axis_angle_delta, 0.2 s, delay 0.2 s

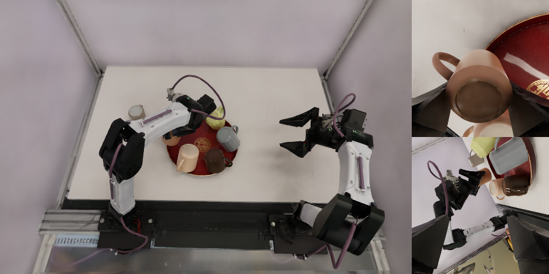R 252 -237 232, 55 71 -45, -47 -18 -87, 86. L 318 156 112, 42 52 -75, 47 -83 -31, 72. Camera -181 16 939, 50 1 -86, 2 -100 0

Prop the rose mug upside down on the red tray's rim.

right position: 0.0 0.0 0.0; rotation: 0.35 -0.79 0.51 0.1; gripper: 8.7
left position: 0.6 -0.6 0.0; rotation: 0.86 -0.51 -0.02 5.0; gripper: 4.6
